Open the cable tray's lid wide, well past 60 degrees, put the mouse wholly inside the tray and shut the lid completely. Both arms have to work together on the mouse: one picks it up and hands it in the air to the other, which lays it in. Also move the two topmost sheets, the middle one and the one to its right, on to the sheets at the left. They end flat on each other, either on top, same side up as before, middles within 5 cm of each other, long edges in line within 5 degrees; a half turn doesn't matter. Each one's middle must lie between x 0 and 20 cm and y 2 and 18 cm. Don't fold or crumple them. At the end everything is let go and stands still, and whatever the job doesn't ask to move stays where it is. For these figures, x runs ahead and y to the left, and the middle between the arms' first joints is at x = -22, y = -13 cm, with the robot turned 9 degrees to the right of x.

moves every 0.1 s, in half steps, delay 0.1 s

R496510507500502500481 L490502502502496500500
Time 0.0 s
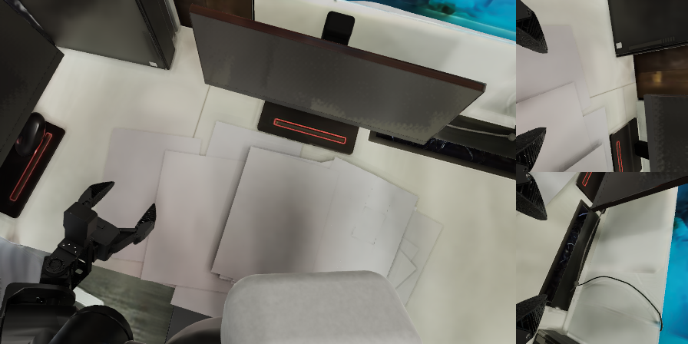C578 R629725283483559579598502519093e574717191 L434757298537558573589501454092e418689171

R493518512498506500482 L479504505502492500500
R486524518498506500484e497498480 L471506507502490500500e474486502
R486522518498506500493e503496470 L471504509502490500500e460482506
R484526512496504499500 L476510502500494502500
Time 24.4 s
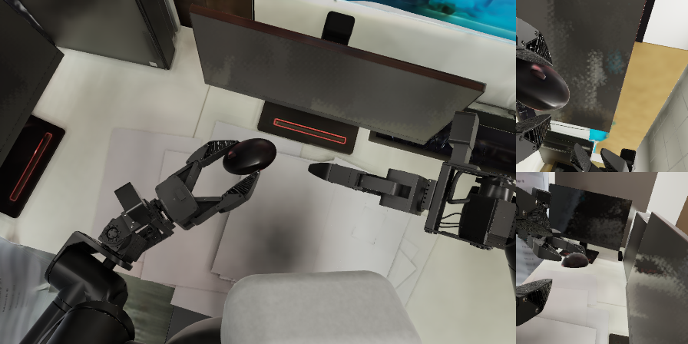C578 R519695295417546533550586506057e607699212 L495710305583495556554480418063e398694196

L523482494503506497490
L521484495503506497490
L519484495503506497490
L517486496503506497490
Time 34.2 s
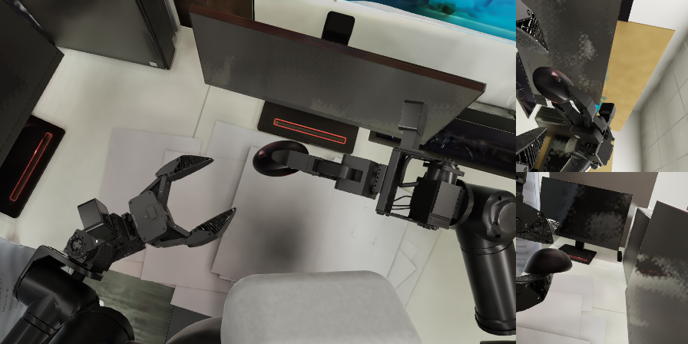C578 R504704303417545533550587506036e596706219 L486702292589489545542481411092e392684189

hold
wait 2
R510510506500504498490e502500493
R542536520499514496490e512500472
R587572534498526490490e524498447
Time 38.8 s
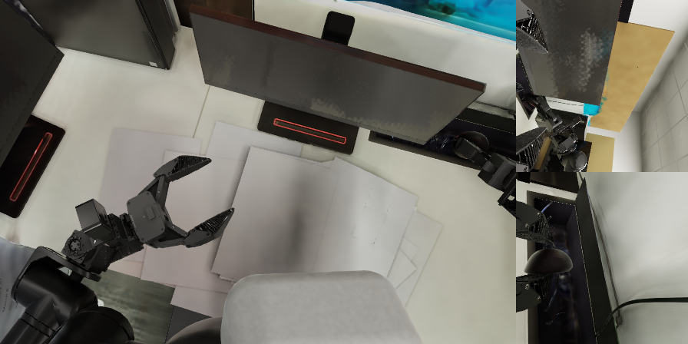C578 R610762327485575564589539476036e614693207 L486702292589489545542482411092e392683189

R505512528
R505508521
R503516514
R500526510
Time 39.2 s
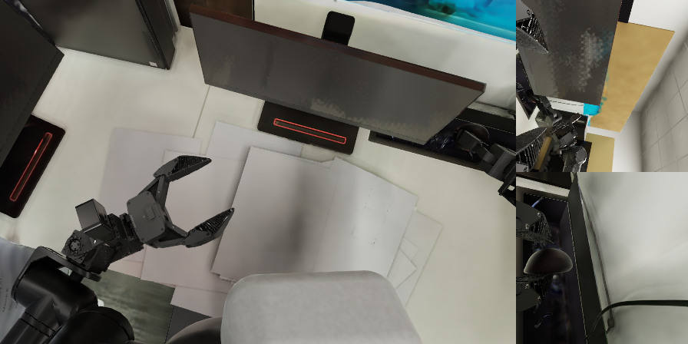C578 R611764332485575564589539476036e613694212 L486702292589489545542482411092e392683189

R500532508
R500530508
R502530508
R500530508
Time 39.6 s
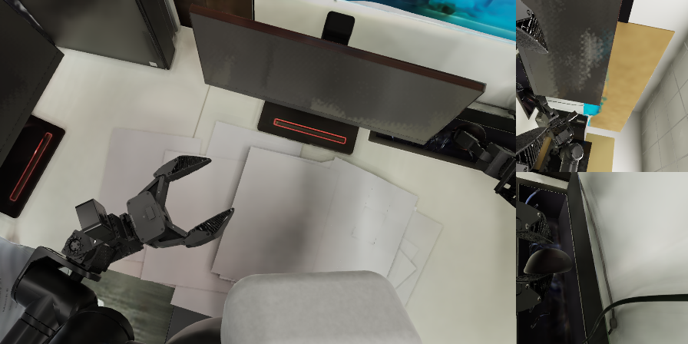C578 R612770333485575564589539476036e611695214 L486702292589489545542482411092e392683189

R500530508
R500520506
R499520502
R499520502
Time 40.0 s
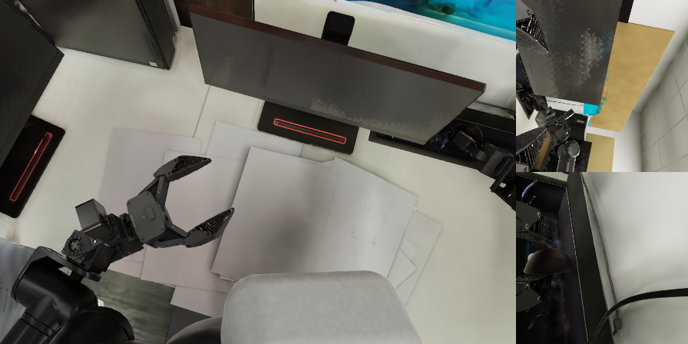C578 R612774335485575564589539476036e610695217 L486702292589489545542482411092e392683189

R496524501
R498522500
R498520500
R498518500
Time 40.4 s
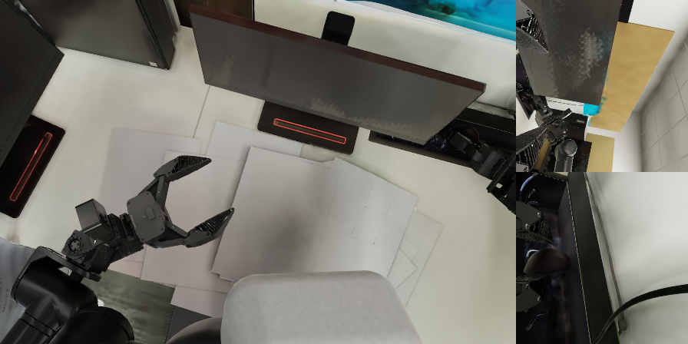C578 R612779335485575564589539476036e609696218 L486702292589489545542482411092e392683189

R498514500
R498514500
R498514500
R496512501
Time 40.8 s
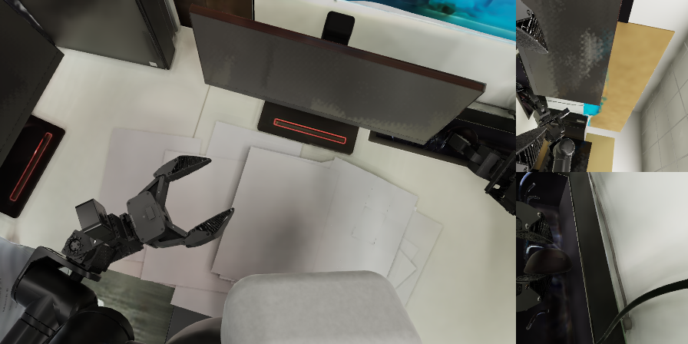C578 R612781335485575564589539476036e608697219 L486702292589489545542482411092e392683189

R498512500
R498512500
R498512499
R498512500
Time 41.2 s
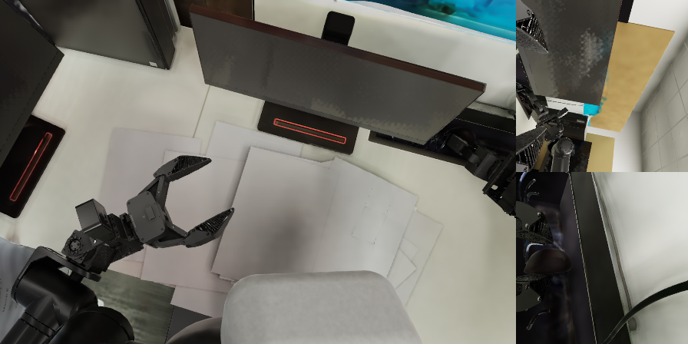C578 R612783335485575564589539476036e607697220 L486702292589489545542482411092e392683189

R498512500
R498512500
R498510500
R498510500
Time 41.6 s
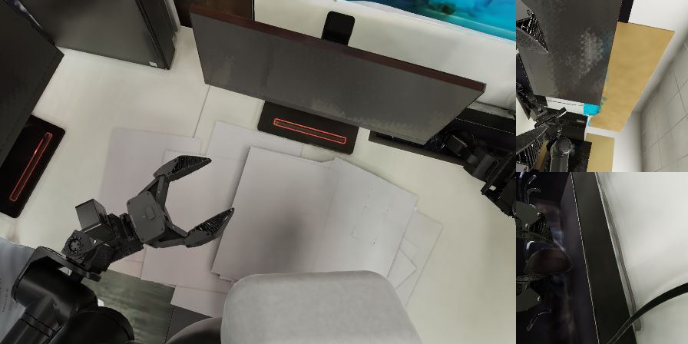C578 R612785335485575564589539476036e606697220 L486702292589489545542482411092e392683189

R498510500
R498508500
hold
hold
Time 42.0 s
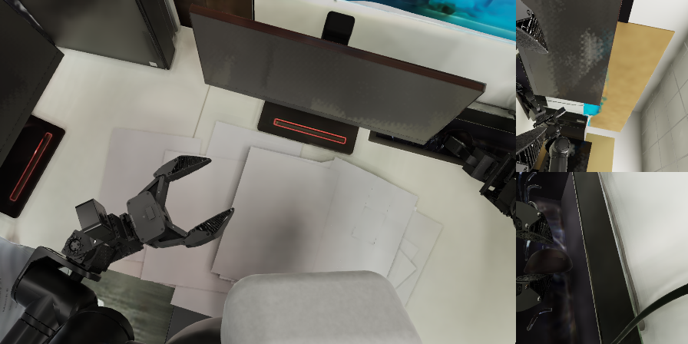C578 R612786335485575564589539476036e606698221 L486702292589489545542482411092e392683189

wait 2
R498504500
R498508500
R498510499
R500510498
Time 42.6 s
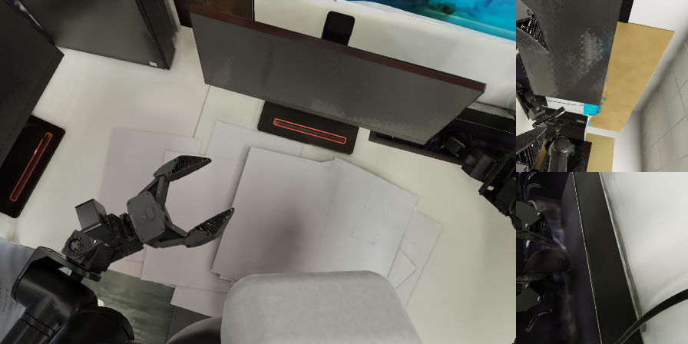C578 R612787335484575564589539476036e606698221 L486702292589489545542482411092e392683189

R500510498
R500510498
R497512497
R497514497
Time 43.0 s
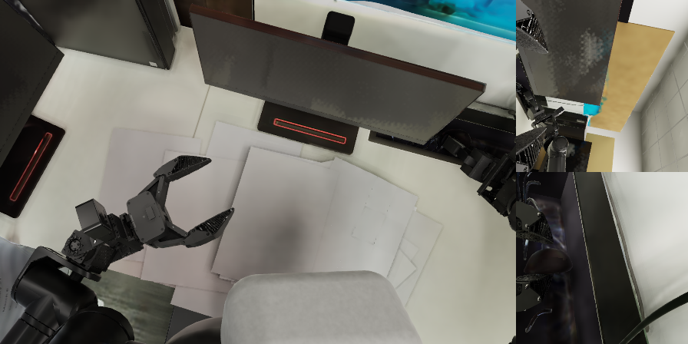C578 R612788336485575565589539476036e605698222 L486702292589489545542482411092e392683189

R500500500
R500500500500500500490
hold
hold
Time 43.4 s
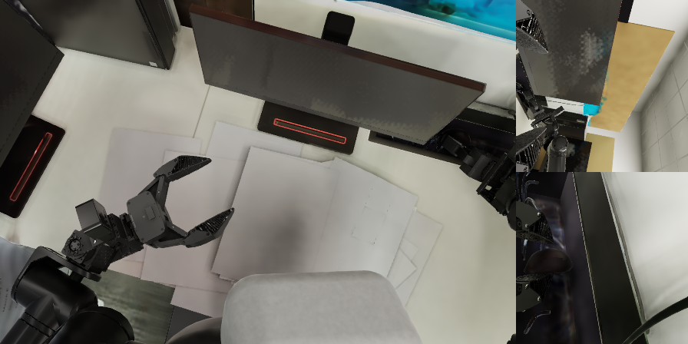C578 R612788336485575565589539476036e605698222 L486702292589489545542482411092e392683189

hold
hold
R498500499500500500504
R495498497
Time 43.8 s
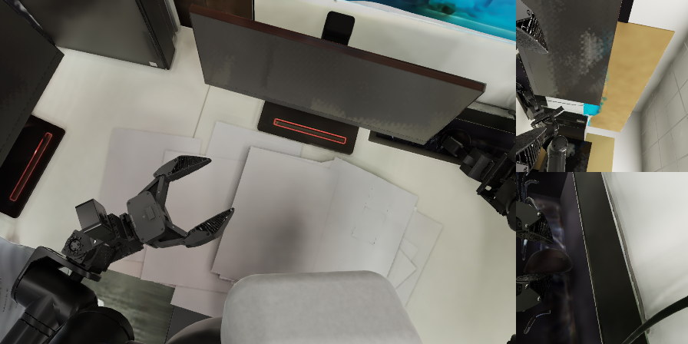C578 R612788336485575565589539476036e605698222 L486702292589489545542482411092e392683189

R495498495500500500514
R495496495500500500508
R507474488498500500505
R520452481
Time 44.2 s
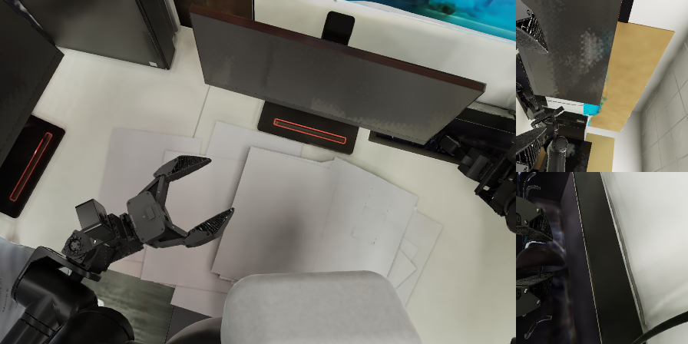C578 R610786335484575564589540477043e606698220 L486702292589489545542482411092e392683189

R530438480
R527434483
R521420484
R518404489
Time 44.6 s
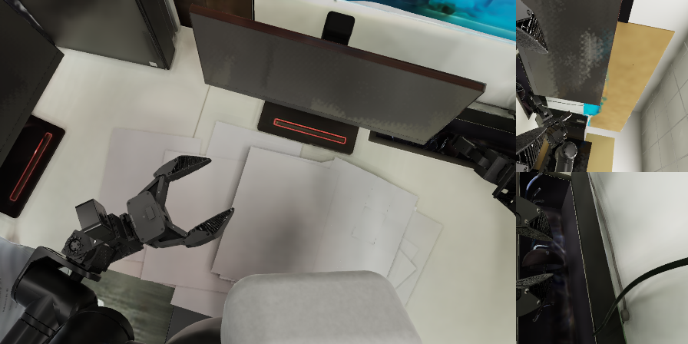C578 R615773331484575564589539476043e612694214 L486702292589489545542482411092e392683189

R510434500
R507476502
hold
hold
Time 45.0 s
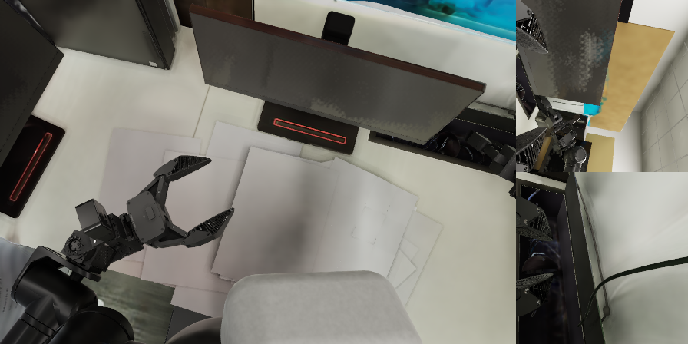C578 R616764331484575565589539476043e614692212 L486702292589489545542482411092e392683189

hold
R489508499496500493484
R479514499493500487484
R464514503493498487487
R468512504492498485495
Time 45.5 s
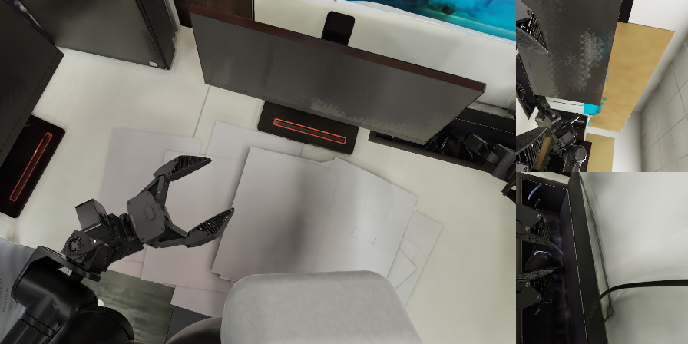C578 R614767330490579561591532474029e613693213 L486702292589489545542482411092e392683189

R479504505496498491500
R479504505496498493483
R480510503493498487483
R468512506491498488487
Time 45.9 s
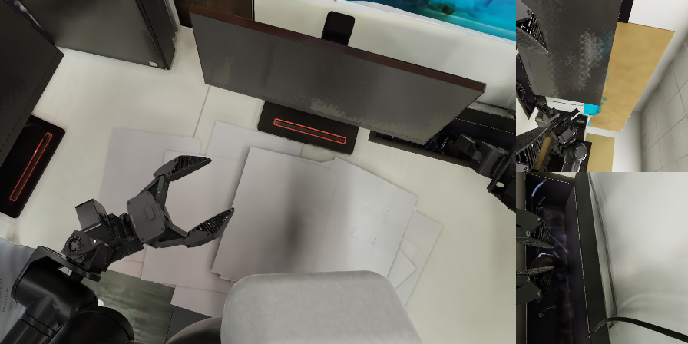C578 R610769330496582557594523474016e611695215 L486702292589489545542482411092e392683189

R469510508493498487495
R479504507496498491500
R481508505496498493488
R483514504496500491489
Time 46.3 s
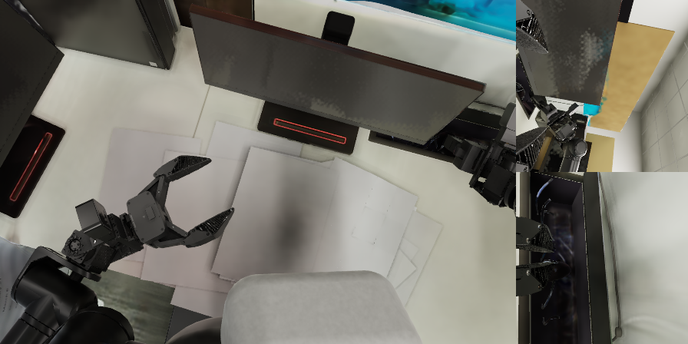C578 R606771331502585553595514473007e607697219 L486702292589489545542482411092e392683189

R476518504494498491493
R480516503494498491500
R491516504
R495518503
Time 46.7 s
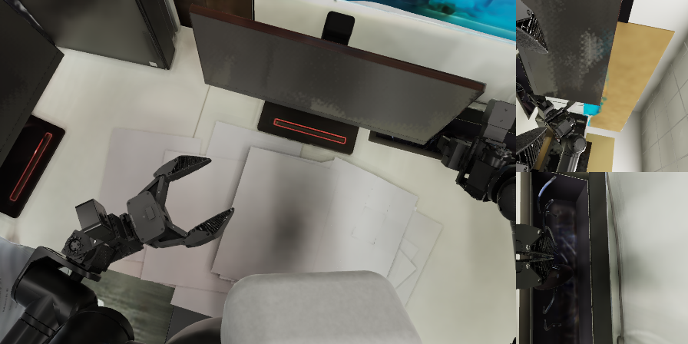C578 R602775332507586550596508474000e605699221 L486702292589489545542482411092e392683189

R498518500
R496516501
R496514501
R496514501
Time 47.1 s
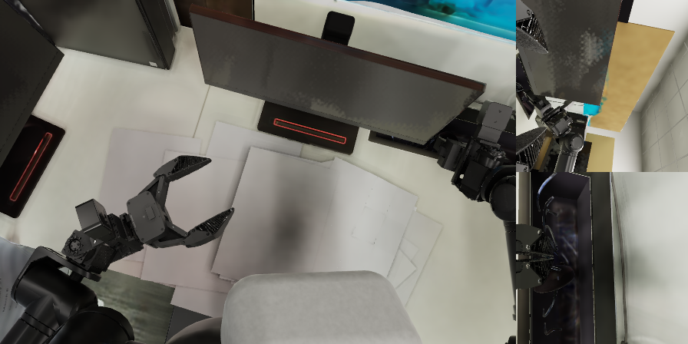C578 R602778332507586550596508474000e604699222 L486702292589489545542482411092e392683189

R498512500
R496510501
R498510500
R498510500
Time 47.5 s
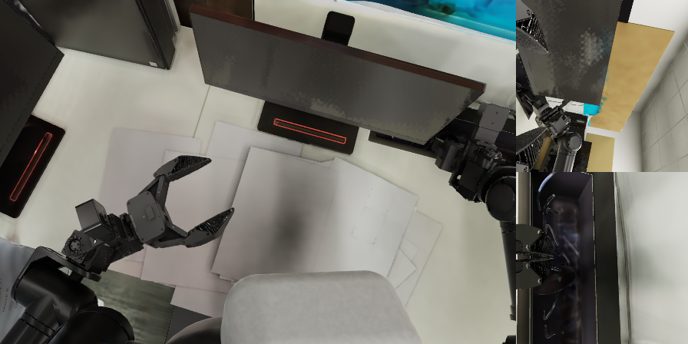C578 R602780332507586550596508474000e603700222 L486702292589489545542482411092e392683189

R498510500
R496510501
R496512501
R498512500
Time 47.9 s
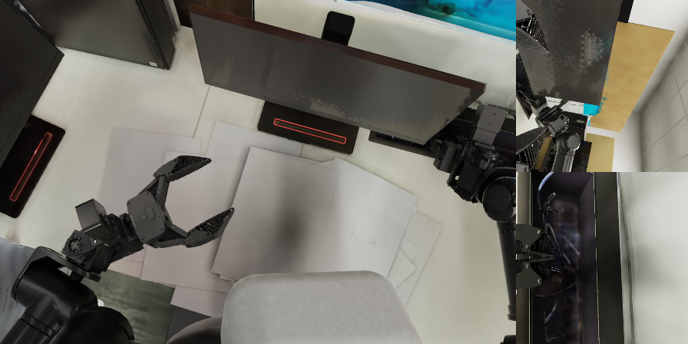C578 R602782332507586550596508474000e603700222 L486702292589489545542482411092e392683189

R498510500
R498510500
R497510503
R498508500
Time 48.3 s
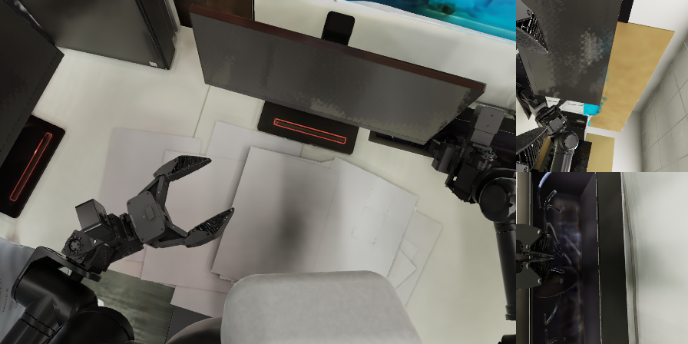C578 R601784332507586550596508474000e602700222 L486702292589489545542482411092e392683189

R499504502
hold
hold
hold
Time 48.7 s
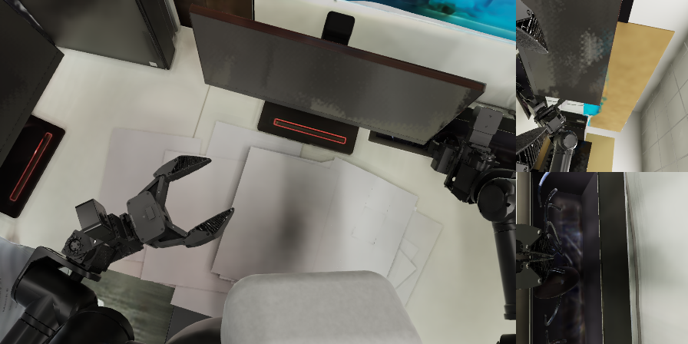C578 R601785332507586550596508474000e602700222 L486702292589489545542482411092e392683189

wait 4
R504500499
R508500498
R510500498
R514500499
R514500499
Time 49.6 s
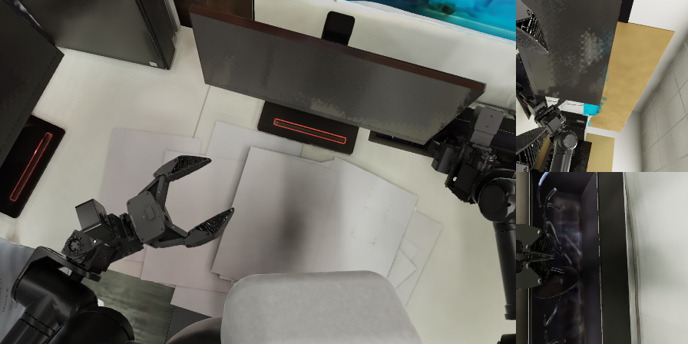C578 R602785332506586550596508474000e602700222 L486702292589489545542482411092e392683189

R516498498
R514500497
R514500497
R514500497
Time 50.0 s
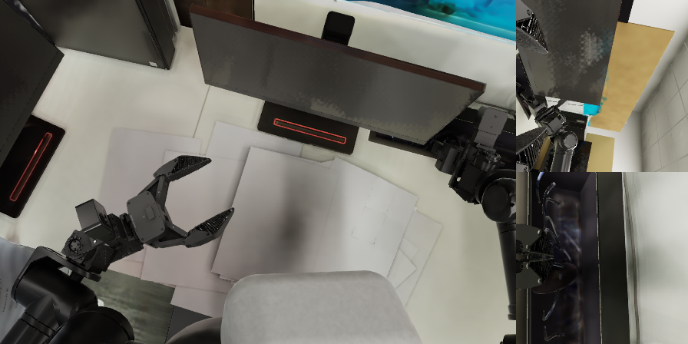C578 R604785332506586550596508474000e603700222 L486702292589489545542482411092e392683189

R516500498
R516500498
R514498499
R514500497
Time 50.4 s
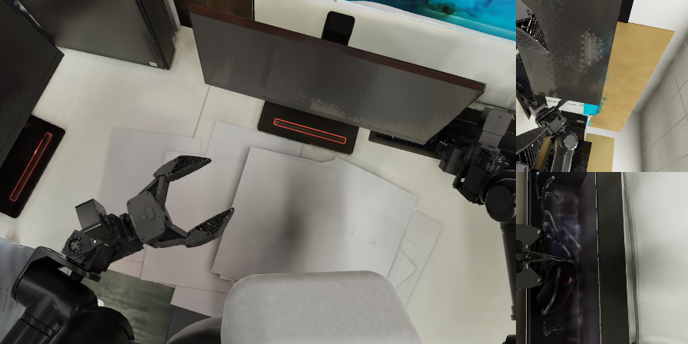C578 R606785331506586550596508474000e604699222 L486702292589489545542482411092e392683189

R514500499
R514500497
R514498499
R514498499
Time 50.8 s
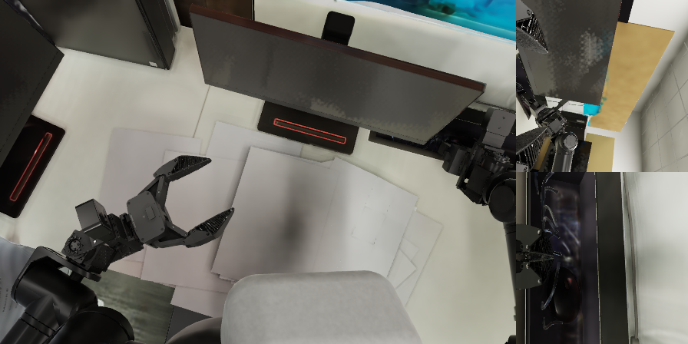C578 R608785331506586550596508474000e604699222 L486702292589489545542482411092e392683189

R514500499
R514500497
R514500497
R514500497
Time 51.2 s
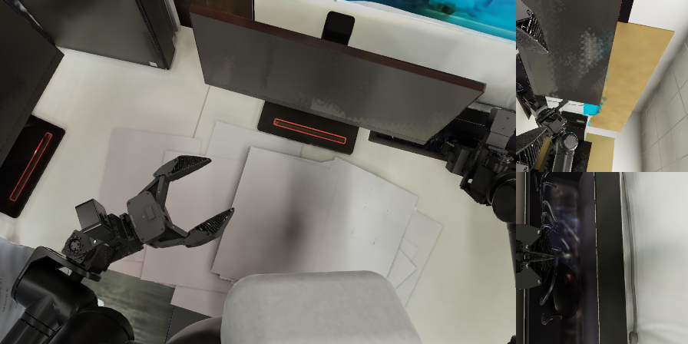C578 R610785331506586550596508474000e605698222 L486702292589489545542482411092e392683189

R514500497
R514500499
R516500498
R514498499
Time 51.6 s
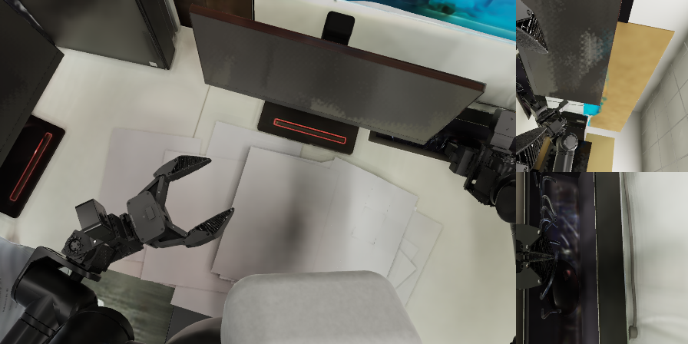C578 R612785331506586550596508474000e606698222 L486702292589489545542482411092e392683189

R514500497
R514500497
R514500497
R514498499
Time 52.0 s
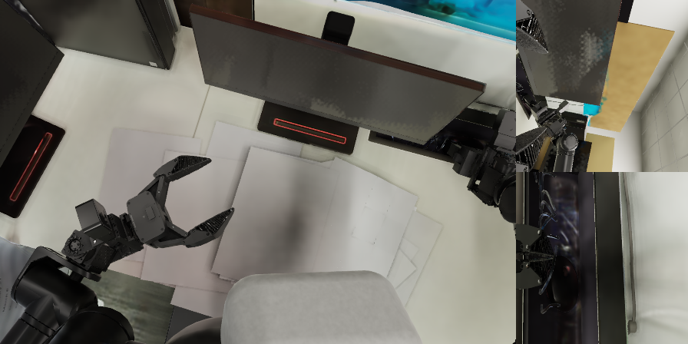C578 R613785330506586550596508474000e606697222 L486702292589489545542482411092e392683189

R514498499
R514500497
R514500497
R510500498
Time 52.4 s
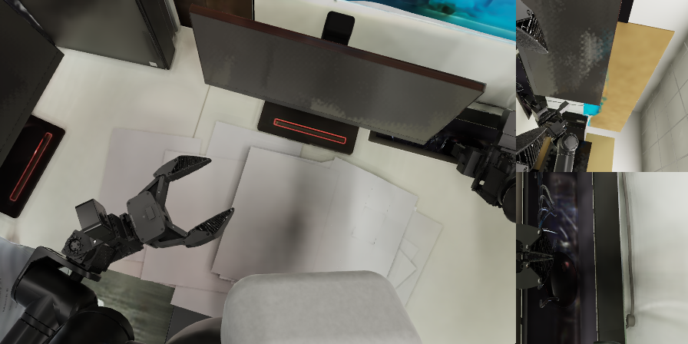C578 R615785330506586550596508474000e607697222 L486702292589489545542482411092e392683189

R508500498
R504500499
R504500499
R504500499
R504500499
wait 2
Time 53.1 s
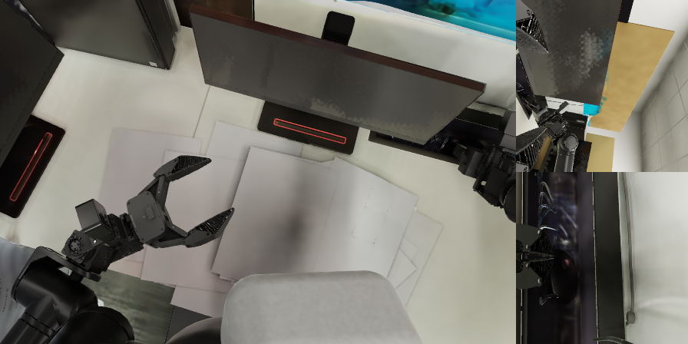C578 R616785330507586550596508474000e607696223 L486702292589489545542482411092e392683189

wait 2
R508506508497500497500
R512510516495500495500
R509512520494500493500
R507512519494500493500
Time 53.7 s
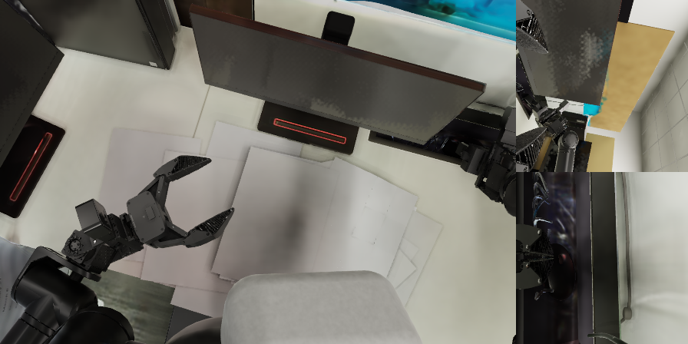C578 R619786332510587548596504473000e606695227 L486702292589489545542482411092e392683189

R506512515495500495500
R506508515495500495500
R505506511
R501506512497500497500
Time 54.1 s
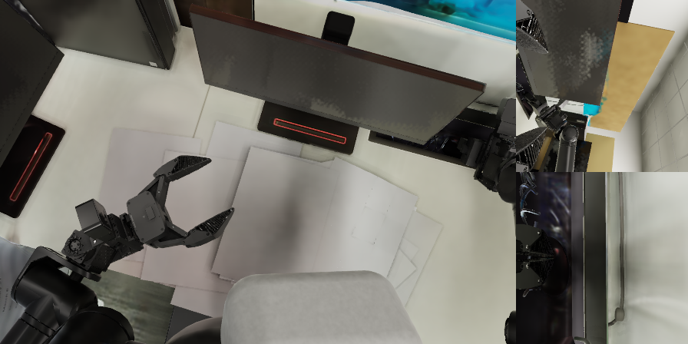C578 R621788335513588545596499473000e603694233 L486702292589489545542482411092e392683189

R504508509
R501506512497500497500
R502506510
R499506511498500499500
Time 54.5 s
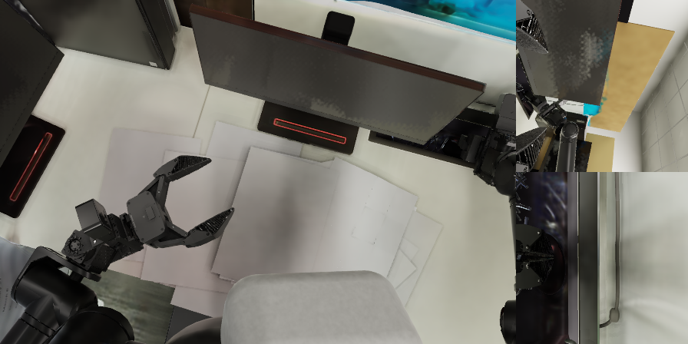C578 R622790336516589543596496473000e601693237 L486702292589489545542482411092e392683189

R501506506495500497500
R502504508
R500504510498498499500
R502506508
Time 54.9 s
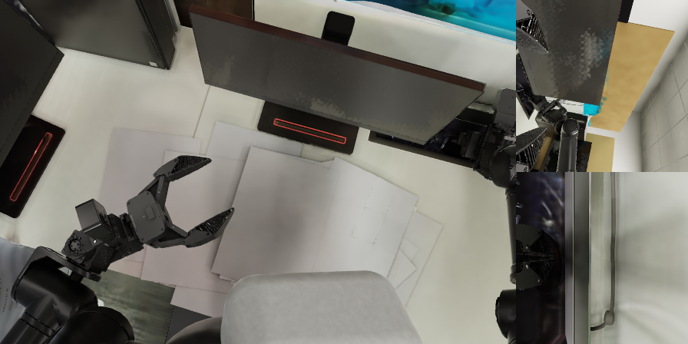C578 R624791338517590541596494473000e599692241 L486702292589489545542482411092e392683189

R500504508497500497500
R500504506
R498504509
R502506508498500499500
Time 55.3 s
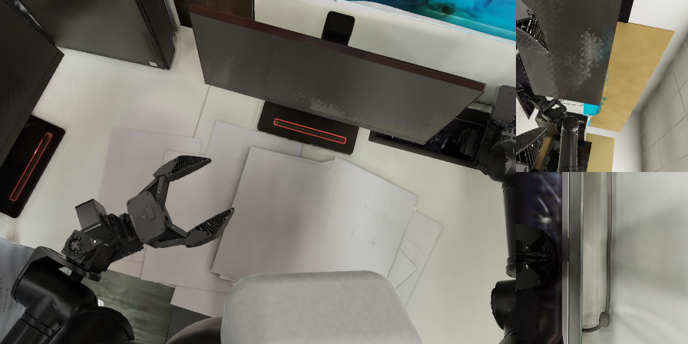C578 R624792339519590540596492473000e597691244 L486702292589489545542482411092e392683189

R502506508497500497500
R498502509
R497502503
hold
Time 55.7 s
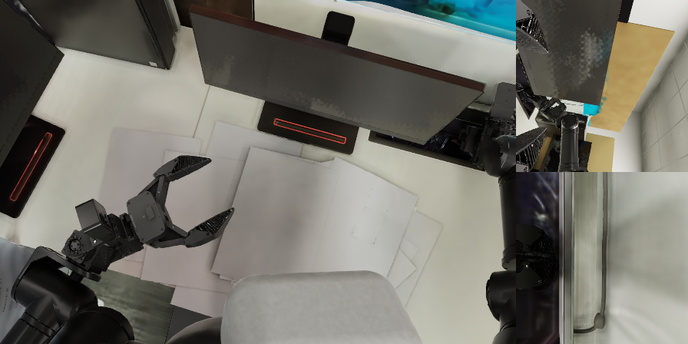C578 R625792340520590539596490473000e596690247 L486702292589489545542482411092e392683189

hold
hold
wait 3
R498504500
R500508500
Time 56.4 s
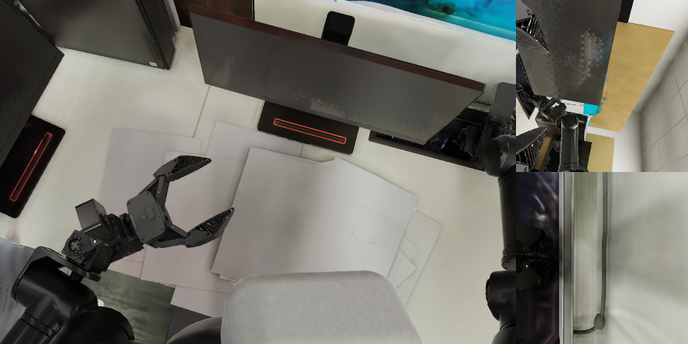C578 R625793340520590539596490473000e595690247 L486702292589489545542482411092e392683189

R500508498
R502506501
R500506502
R500504500
